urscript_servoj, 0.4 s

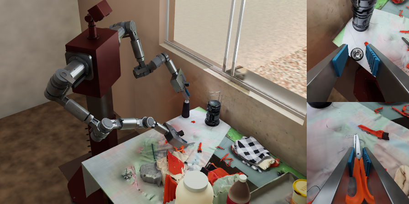R joints 145 -93 -4 49 29 -27 -134, 543 -20 22, 56 44 -70, 62 -79 0, 15. L joints -108 -95 134 -113 14 110 -44, 470 259 159, 49 5 -87, 12 -99 1, 33. Camera 881 -1473 1324, -28 77 -56, 94 34 0
servoj([2.5241, -1.6248, -0.0614, 0.8467, 0.5079, -0.4668, -2.3433]) # right
rq_move(202) # right
servoj([-1.8924, -1.6541, 2.3340, -1.9807, 0.2494, 1.9220, -0.7707]) # left
rq_move(142) # left

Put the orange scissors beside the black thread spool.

servoj([2.5499, -1.5951, -0.0324, 0.9422, 0.4993, -0.5412, -2.3351]) # right
rq_move(221) # right
rq_move(146) # left
